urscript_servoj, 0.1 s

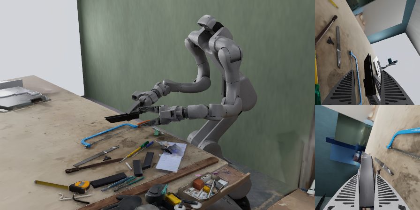R joints -68 16 -11 -117 60 -37 -15, 554 111 155, 80 56 -23, -2 -35 -94, 44. L joints 60 1 -42 -115 -90 78 8, 519 220 183, 80 -56 -20, -4 -38 92, 75. Camera 974 1751 835, -32 -88 -34, -94 34 0
servoj([-1.1874, 0.2745, -0.1997, -2.0333, 1.0403, -0.6422, -0.2638]) # right
rq_move(162) # right
servoj([1.0434, 0.0162, -0.7244, -2.0105, -1.5733, 1.3680, 0.1473]) # left
rq_move(95) # left

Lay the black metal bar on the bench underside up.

servoj([-1.1544, 0.2786, -0.1664, -1.9655, 1.1836, -0.5978, -0.2470]) # right
rq_move(255) # right
servoj([1.0206, 0.0140, -0.6344, -1.9036, -1.7428, 1.2523, 0.2793]) # left
